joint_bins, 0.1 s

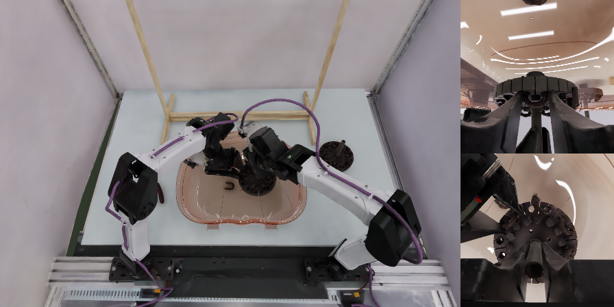R joints 43 85 69 -35 7 7, 281 -57 170, 53 35 -77, 56 -83 1, 15. L joints -36 112 91 -62 18 -116, 286 -1 127, -7 -32 -95, 98 -19 -1, 30. Camera -160 -7 976, 52 3 -85, 1 -100 -4

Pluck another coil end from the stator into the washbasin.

128 130 128 130 128 128 0 128 129 134 122 128 128 0
